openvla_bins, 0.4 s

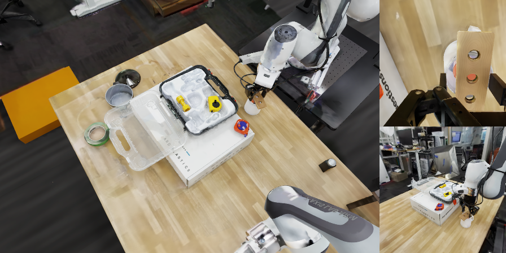R 287 -128 1110, -4 48 88, 94 -27 19, 59. Camera 1027, 0 -46 -89

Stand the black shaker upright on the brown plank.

150 141 103 129 129 128 185
